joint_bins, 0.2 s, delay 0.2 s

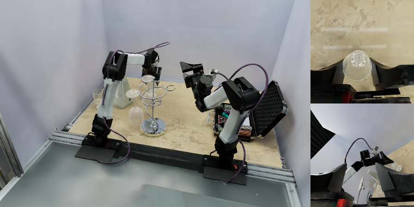R joints 40 79 30 71 16 66, 327 -55 313, 87 35 36, 43 -16 -89, 88. L joints -17 118 98 -32 -8 -15, 505 165 110, 63 -5 -78, -2 -100 5, 66. Camera -829 -173 859, 81 19 -55, 23 -97 0

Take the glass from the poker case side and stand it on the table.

128 128 128 128 128 128 255 128 128 125 130 127 127 155
